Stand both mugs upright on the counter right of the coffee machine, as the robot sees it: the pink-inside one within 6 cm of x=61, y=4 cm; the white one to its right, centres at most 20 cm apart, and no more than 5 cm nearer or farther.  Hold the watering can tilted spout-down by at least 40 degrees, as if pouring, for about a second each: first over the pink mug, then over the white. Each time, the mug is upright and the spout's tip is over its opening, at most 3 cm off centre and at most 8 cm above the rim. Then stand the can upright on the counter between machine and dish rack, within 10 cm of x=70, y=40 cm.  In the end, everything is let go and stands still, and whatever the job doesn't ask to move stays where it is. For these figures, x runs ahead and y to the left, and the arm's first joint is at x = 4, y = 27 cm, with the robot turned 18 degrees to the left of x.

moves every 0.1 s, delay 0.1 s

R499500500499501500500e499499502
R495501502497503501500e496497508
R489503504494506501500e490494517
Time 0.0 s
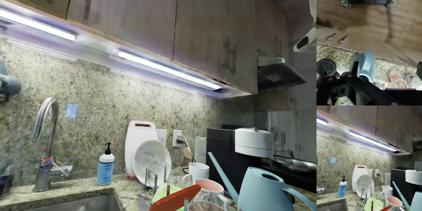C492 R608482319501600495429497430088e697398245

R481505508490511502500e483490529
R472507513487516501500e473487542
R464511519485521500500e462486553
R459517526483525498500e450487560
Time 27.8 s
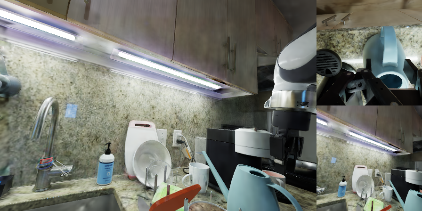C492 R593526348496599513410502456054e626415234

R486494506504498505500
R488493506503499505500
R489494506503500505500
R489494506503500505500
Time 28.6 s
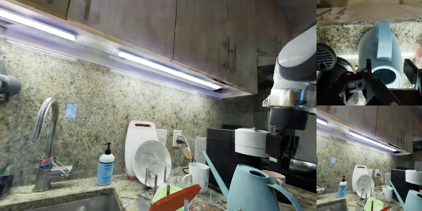C492 R590525349492598515411500455054e627414235

R499498501
hold
hold
hold
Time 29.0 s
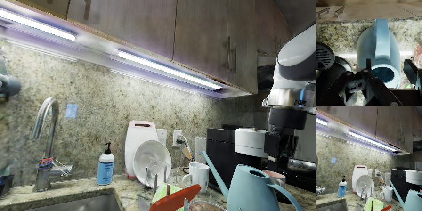C492 R589525349491598516411499455054e627413236

hold
Re491512490
Re483522482
Re476533475
R504500501501500497500e470543471
R504500503502500496500e467550470
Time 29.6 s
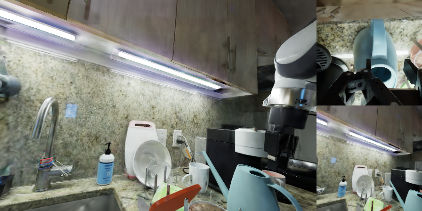C492 R588525348488598514411496455054e625417233

R504501505503500496500e467553472
R504501506502500497500e469553476
R503501505e472551481
R502501504e476548485
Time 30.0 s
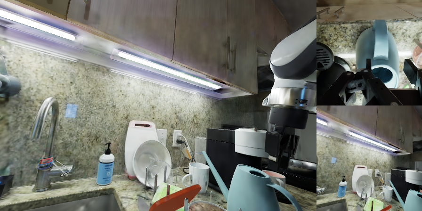C492 R589525349492598516411500454054e616432225

R500499502
R498498500
R497497498
R495498496498500503500
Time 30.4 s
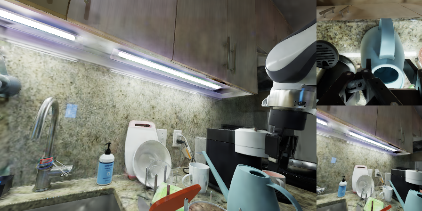C492 R590525350494598518411503455054e611442222

R496499496498500503500
R497500496498500502500
R498501496
R498501496
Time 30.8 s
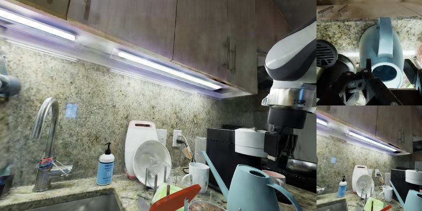C492 R590525350493598517411501455054e611442222

R498501496
R499501497
R500501498
hold
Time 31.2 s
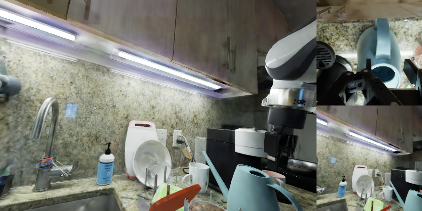C492 R589525349491598515411499455054e612441222

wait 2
R502500501
R502500501
R502500501
R502500501
R502500500
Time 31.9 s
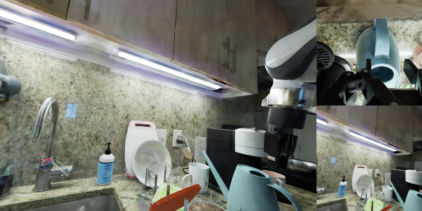C492 R589525349491598515411499454054e612440222

R502501500
hold
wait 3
R500516501
R500531502
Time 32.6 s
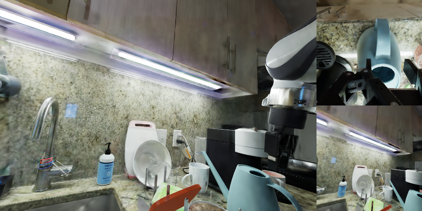C492 R589525349492598516411500454054e612441222

R499532503
R498538505
R498539509
R498532510
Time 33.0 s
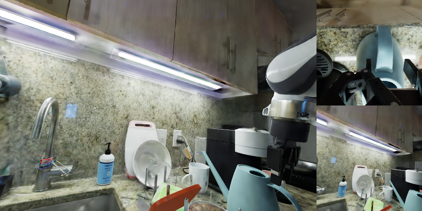C492 R590536348494599516411502454054e610443223

R498530511
R497528512
R496520511
R496513511501500502460
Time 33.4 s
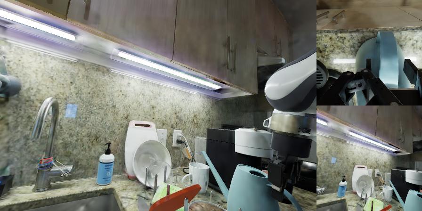C492 R590544348493599515411501454054e608444225

R496506511501500502460
R496503511501500502460
R496502511501500502460
R496502511501500502469
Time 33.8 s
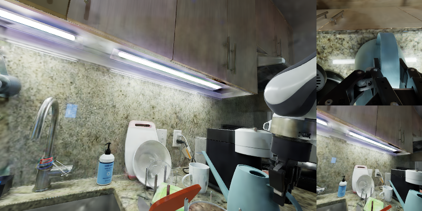C492 R590545348493599515411501454028e608445226

R497503510501500501472
R498503508500500500472
R499503504500500500472
R500503500
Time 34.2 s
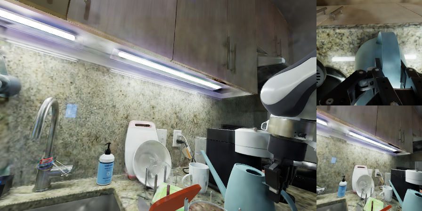C492 R589545351492598517411500454028e606446227

R501502497
R501502495
R501502495
R501496495
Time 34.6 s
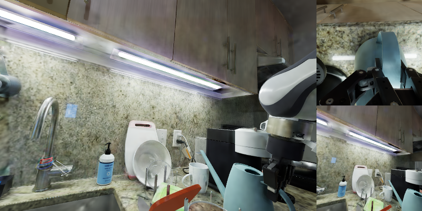C492 R589545352492598517411500454028e606447227

R501490495
R502479492
R503468489
R503469490
R503474490
R505483490
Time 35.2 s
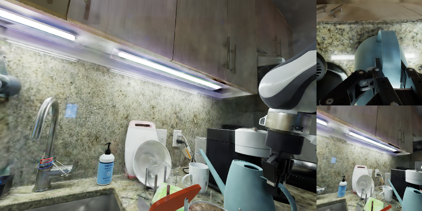C492 R588540352491598516412500453028e607446226

R506488490
R507490491
R506489492
R504490492
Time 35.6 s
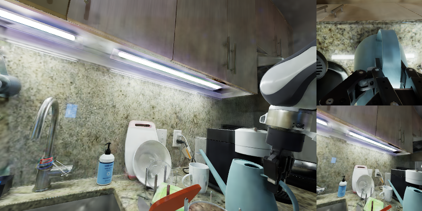C492 R589539351492598516412501453028e608445225

R502493493
R500497495
R499500498
R499500500
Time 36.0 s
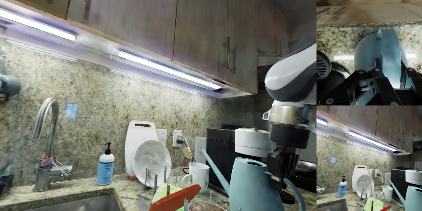C492 R590537349493598517411501454028e609445223

hold
R499500502
R499500503
R499500503
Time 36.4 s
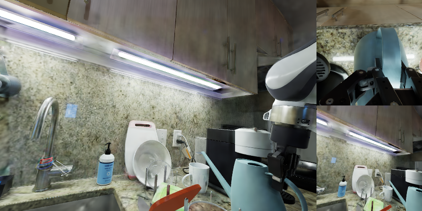C492 R589537348492598516411500454028e610444223

R500500504
R500500504
R499500503
R499500503
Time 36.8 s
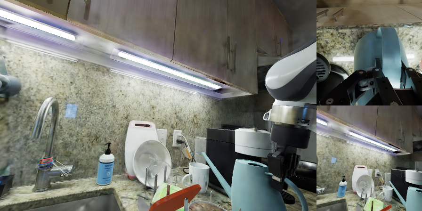C492 R590537349492598515411500455028e609443223

R498500502
R498500502
R498501501
hold
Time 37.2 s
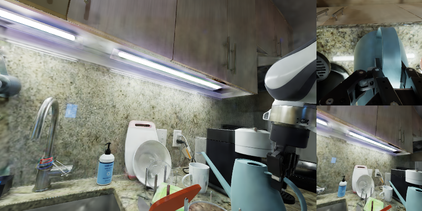C492 R589537349492598516411500454028e609443224

hold
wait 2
R499504498504503501490
R497507496508507503490
R494509492510512505490
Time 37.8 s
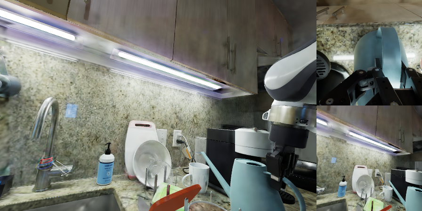C492 R589537350492598518411501455028e610444222

R494511486511516506490
R497512485510516504490
R500511487509514503490
R503508493508512502490
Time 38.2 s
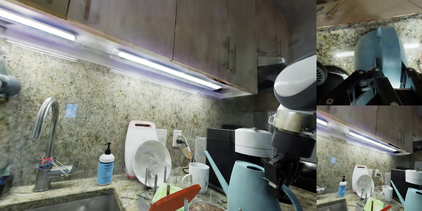C492 R585542346490596526406499466028e612446218

R505506498507509502490
R506505502506507501490
R507506503505505501490
R506506503504504501490
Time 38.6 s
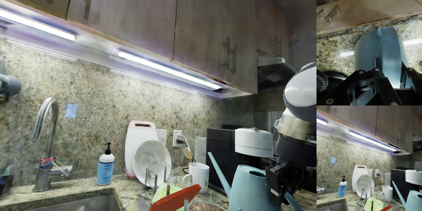C492 R585544345491595529404500471028e613449214

R506506502503504501490
R506505501503504501490
R506505501503503501490
R507505501502503501490
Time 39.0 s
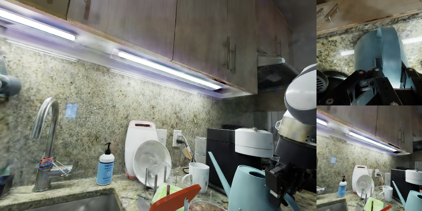C492 R585545345491595530404500472028e613450214

R507504501502503500490
R507504500502503500490
R507504500502503500490
R507503500502502500490
